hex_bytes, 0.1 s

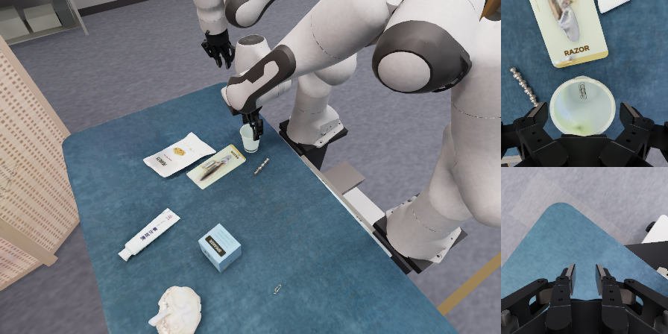R -98 582 933, 9 97 21, 93 -1 -37, 26. L 1 703 711, 0 100 1, -40 -1 91, 85. Camera 795, 0 79 61, 100 0 0

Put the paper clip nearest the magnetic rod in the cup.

800800800800800800B2D80A7E076D800800800011
